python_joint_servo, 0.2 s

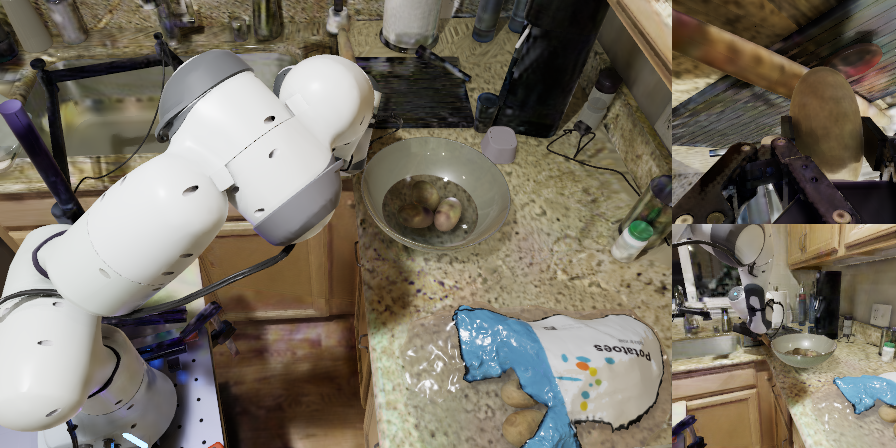R joints -6 47 49 -103 -128 170 108, 537 520 107, 48 59 -65, -63 75 22, 50. Camera 251 -358 863, 17 57 -80, 96 -29 0
arm.servo_j([-0.112, 0.815, 0.851, -1.800, -2.235, 2.974, 1.883])
arm.gripper.move(0.050)

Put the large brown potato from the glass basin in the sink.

arm.servo_j([-0.147, 0.977, 0.946, -1.710, -2.325, 3.026, 1.954])
arm.gripper.move(0.011)
